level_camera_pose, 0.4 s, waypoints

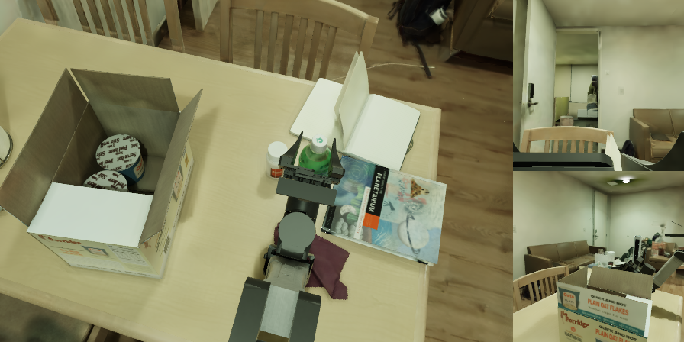R 115 611 438, 23 -42 88, 97 1 -25, 59. Camera 814, 0 85 52, 100 0 0
R529653359523458588597501475059

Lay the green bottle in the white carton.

R530655363524461589597500475059
